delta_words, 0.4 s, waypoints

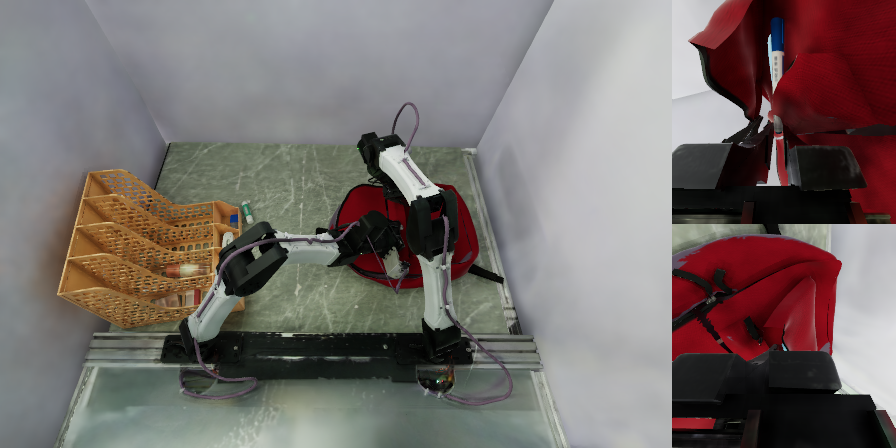R 239 835 592, 60 77 19, 79 -56 -24, 0. L 203 860 516, 79 45 40, -41 89 -20, 14. Camera 960, 3 85 52, 100 -3 0

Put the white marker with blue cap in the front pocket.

R right 0 L right 28 down 11 near 3 tipnear 2 cw 4 tipleft 1 close 14
